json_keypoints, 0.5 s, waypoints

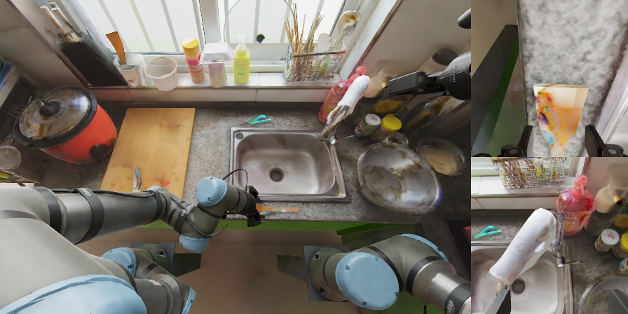R 376 -369 609, 52 1 -85, 0 -100 -1, 88. L 202 -81 190, 3 -50 -86, 100 7 0, 51. Camera 51 -1 941, 44 2 -90, 2 -100 -2
{"right": {"points": [314.1, -369.3, 711.9, 376.4, -314.8, 609.7, 376.6, -422.3, 609.1]}, "left": {"points": [198.4, -21.1, 293.8, 238.0, -79.0, 190.1, 166.7, -83.7, 190.2]}}

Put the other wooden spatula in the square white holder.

{"left": {"points": [198.4, -25.1, 287.8, 237.7, -83.1, 184.2, 167.0, -87.8, 184.2]}}
